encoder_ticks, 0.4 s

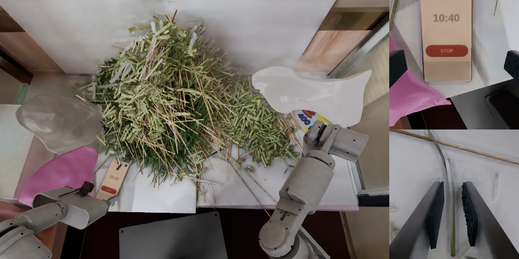R joints -60 96 147 -71 -51 78 76, 384 -606 17, -21 -33 -92, -85 52 1, 17. L joints -99 -107 137 -94 11 96 -18, 423 133 75, 26 -14 -96, -46 -89 0, 94. Torso joints 283. Base. Camera 332 -197 776, 35 -3 -94, -16 -99 -3
1363,3146,3718,1239,1469,2940,2911,17,921,829,3608,977,2170,3146,1841,94,283,0,0,2048

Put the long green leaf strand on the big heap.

1350,3128,3686,1251,1497,2952,2930,14,921,829,3608,977,2170,3146,1841,94,283,0,0,2048
